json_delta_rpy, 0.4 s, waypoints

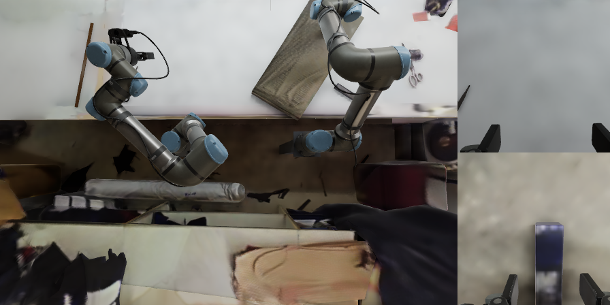R 708 -504 83, 1 0 -100, 18 -98 0, 61. L 379 457 424, 47 -1 -88, -1 -100 0, 87. Camera -101 -12 1283, 4 8 -100, 0 -100 -8

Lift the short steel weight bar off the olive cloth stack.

{"right": {"position": {"x": 0.1, "y": 0.0, "z": -3.3}, "rotation": {"roll": -0.1, "pitch": 0.1, "yaw": -0.1}, "grip": 0.25}}
